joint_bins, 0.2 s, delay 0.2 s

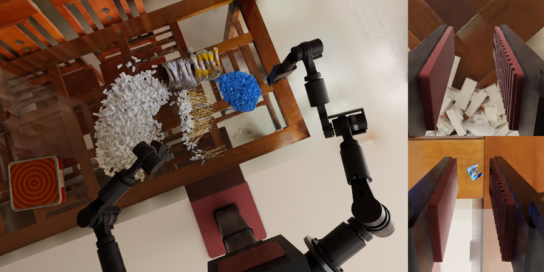R joints -43 59 101 -49 29 103 -1, 651 -431 39, 0 0 -100, 1 -100 0, 20. L joints 20 66 -40 -75 -77 95 65, 477 195 66, -9 -10 -99, -76 65 0, 25. Camera 376 44 1375, 10 -4 -99, -34 -94 0

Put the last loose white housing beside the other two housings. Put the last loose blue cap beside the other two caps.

125 128 129 123 129 129 130 64 134 126 128 128 130 124 132 79
